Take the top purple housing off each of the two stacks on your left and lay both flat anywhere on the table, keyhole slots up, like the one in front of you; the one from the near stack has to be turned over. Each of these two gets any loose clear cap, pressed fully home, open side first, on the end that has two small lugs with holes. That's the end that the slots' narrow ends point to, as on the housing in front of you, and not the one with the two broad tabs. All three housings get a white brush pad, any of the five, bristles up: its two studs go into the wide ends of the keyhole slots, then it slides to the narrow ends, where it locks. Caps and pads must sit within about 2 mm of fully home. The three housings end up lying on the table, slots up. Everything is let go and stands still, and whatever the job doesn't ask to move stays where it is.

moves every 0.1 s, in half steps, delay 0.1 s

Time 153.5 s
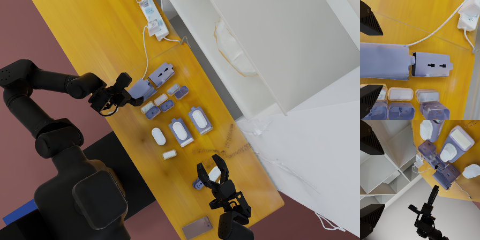C587 R530758226451514586429436471092e523725103 L450797300528592528572500430090e346737294

hold
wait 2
L502516501
L502534501
L498552499
L497558501499498504500
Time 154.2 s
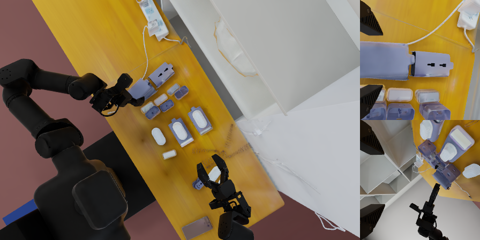C587 R530758226451514586429435471092e523725103 L452802300529591529571500430090e346736295

L496546500
L494532498
L496518500500498500460
L496510500500498500460
L496506499497498501460e501492503
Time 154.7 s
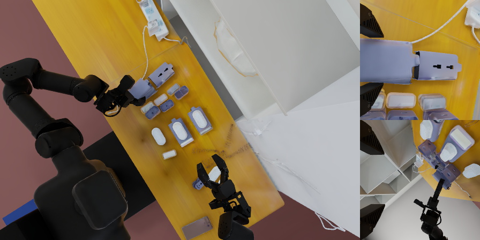C587 R530758226451514586429435471092e523725103 L451809300528591530572500430080e347735296

L499504497497500501460e502492505
L496504499499500502460
L496504499499500502460
L496504499
L496502499
L498502499
hold
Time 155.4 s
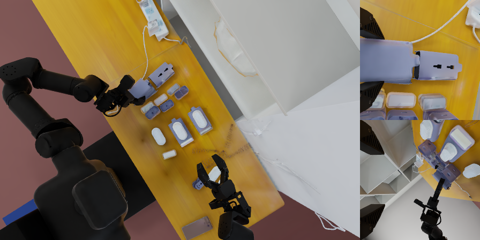C587 R530758226451514586429436471092e523725103 L452809300528591529572500431076e347735296

hold
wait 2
L498484499
L498464499
L508432501501502496490
L516408502505506493490
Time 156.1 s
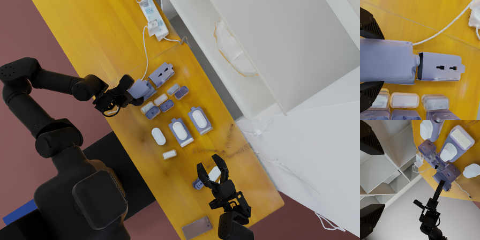C587 R530758226451514586429436471092e523725103 L450806299525593527572501431076e347735296

L550418476506534483490
L579438449506562472490
L587452432501572468490
L590454431497572469490
L590456431491568467490e537474533
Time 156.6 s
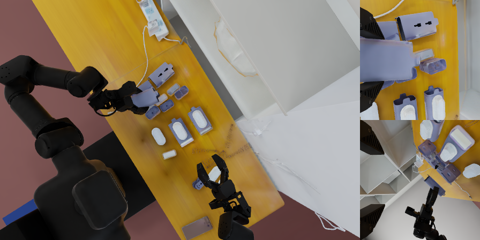C587 R530758226451514586429436471092e523725103 L465791286551586509533490406076e350733299

L591458429485566467490
L585460427478560468490
L585462427471556468490
L586464425463552469490
L582470424456548475490
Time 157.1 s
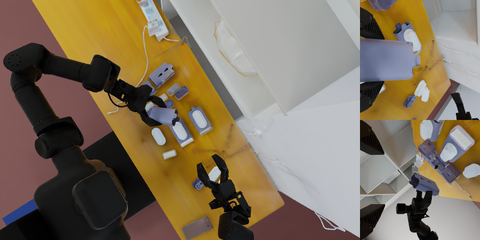C587 R530758226451514586429436471092e523725103 L488780265566561457470468410076e366724309

L579474427450542479490
L581476428444540483490
L577480431445538488490
L577478431444536490490
L557482451460526493490
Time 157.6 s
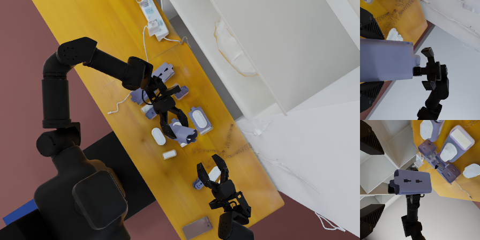C587 R530758226451514586429436471092e523725103 L508770244547516413435440453076e404718316

L537492469476516495490
L521490491489506496490
L508494495
L502492501
L501490498
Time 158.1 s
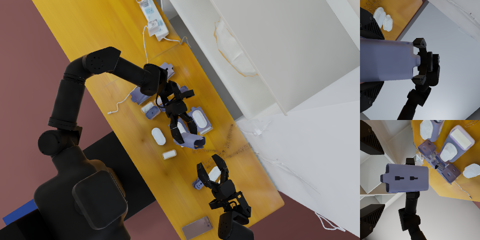C587 R530758226451514586429436471092e523725103 L515770239538501408430435470076e421725312

L501490498
L501490498
L500494500
L500496500
hold
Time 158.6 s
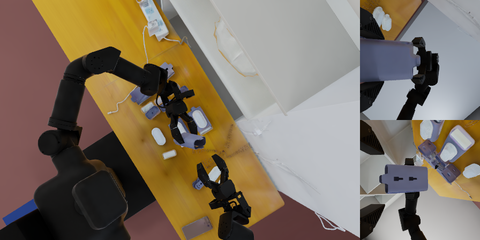C587 R530758226451514586429436471092e523725103 L515769239538501408430436470076e421725312

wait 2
R492504514
R483508528
R470510544
R465514553
R463512552
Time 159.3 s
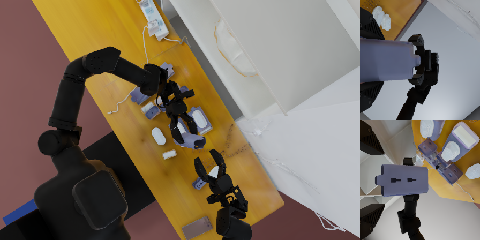C587 R526759233452514586429436471092e524727106 L515769238538501408429436470076e421725312

R467512547
R477510532
R484508520
R492506510499498502460
R494504504499498502460
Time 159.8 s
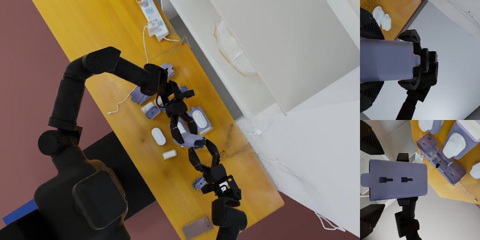C587 R520761242451514586430436470086e527730111 L515769239538501408429436470076e421725312

R500504500500500500460
R500502500500500500460
R500502500500500500460
R500502500500500500460
L500500500500500500521
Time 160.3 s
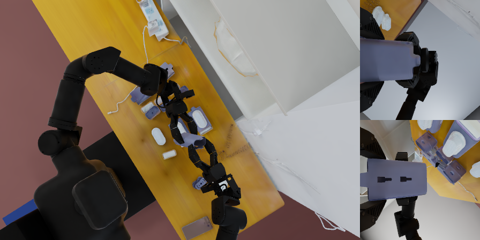C587 R520761242450514586430435470076e527730112 L515769239538501408429436470076e421724312

L500500500500500500521
L499500502500500500519
L497500501499500502509
L481500546
L462500590
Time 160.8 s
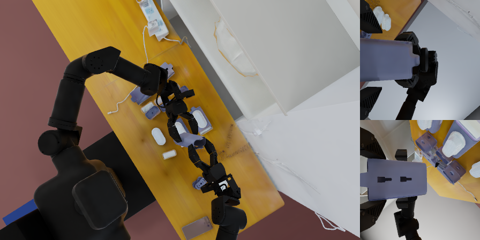C587 R520761242450514586430435470076e527730112 L513768241537500407429436472096e418724313

L458514602509496499500
L454524583517498496500
R485506490498500489490 L446548531536498490486
R471512481496498477490 L441572491556494487486
R440520460492494459490 L432572466559502486478
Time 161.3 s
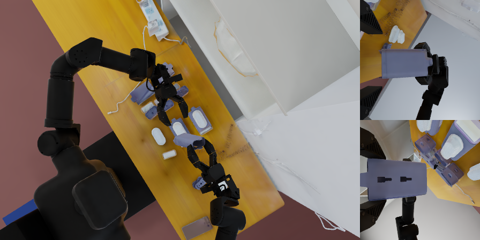C587 R518763241451518585426439471076e526729110 L502777257540518410427448457090e406721315

R419526448492492441490 L432570464561506486484
R405524441492490437490 L432574464562508489480
R403524440490490436490 L429572462560512493485
R412530445492492441490 L435568463555516495481
R422534451494492448490 L439562464550518497487
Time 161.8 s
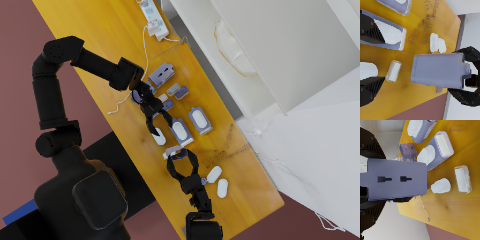C587 R497772227467551579406487469076e518722096 L483800248538565434418490443059e391715316

R450550468494494470490 L454546474536514501489
R473558486498496489490 L467526479523510502494e520476499
R491552495 L486512491510504502500e515482499
R491534496 L491504495
R498516499
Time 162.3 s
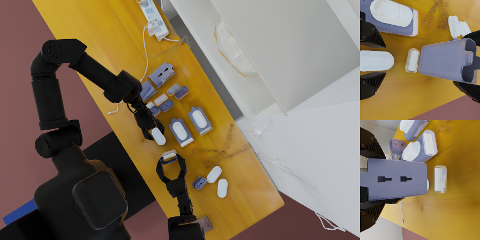C587 R490783222472557577406500466076e516722093 L477807245533577445415500448048e393711316

R500506500
hold
hold
R502520501 L501516498
R501542503502500501490 L504530495
R496544499 L503544493
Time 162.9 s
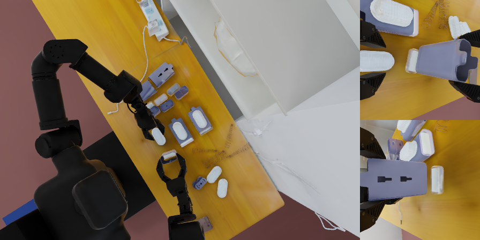C587 R491787223472556578406500466076e516723093 L477808244534577445415500448048e394712316

R495534496 L503548493
R496526499 L500538494
R498526499 L500526496
R501524496499502502490 L501512496500500500460
R504524489495504502490 L499506497500500500460
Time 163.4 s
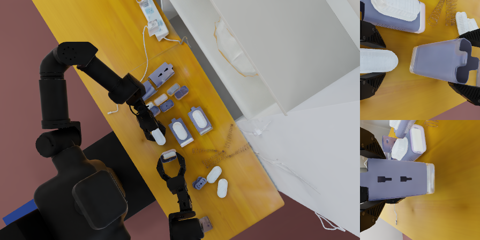C587 R490793223471555578406500466076e516726094 L478817243533577445415500448043e400715316

R506530483491504501490 L500504500500500500462
R508534479489504500490 L500502500500500500464
R509540476489504502490 L498502499500500500464
R511544472487504501490 L498502499500500500464
R507538475489504502490
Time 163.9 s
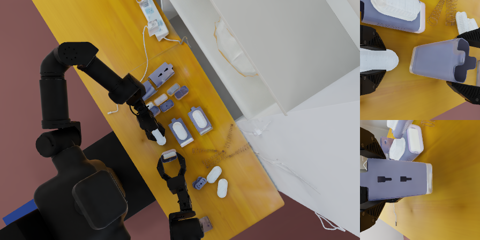C587 R490795223472555578405498467076e516726094 L478817243534577445415500448037e401715316

R506534479489502500490
R504522484494502500490
R502512490496500500490
R500502496498500499490
R497494501501498498490
R497496501
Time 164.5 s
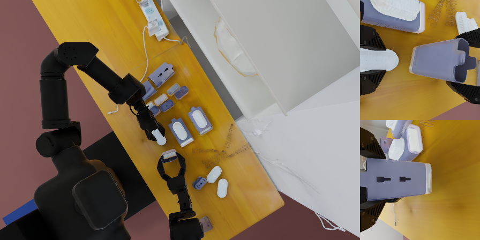C587 R490795223472556578406499467076e516726094 L478817243534577445415500448037e401715316

hold
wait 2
R500478500
R500460500
R501430503
R502410501
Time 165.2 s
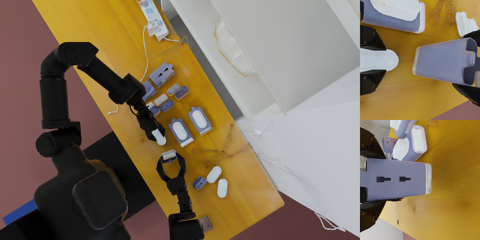C587 R490790222471556578406498467076e516724093 L478817243534577445415500448037e400715316

R507420498496516522490
R513440494490532543490
R519468488485542556490
R523480485482546564490
R522502482478546569490
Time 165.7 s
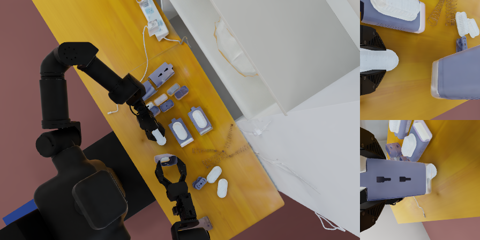C587 R490774220470552580408462490076e513719089 L478817243534577445415500448037e400715316

R520516482477546568490
R518528481474546569490
R516532480471546570490
R516538480468546569490
R514542480466544566490
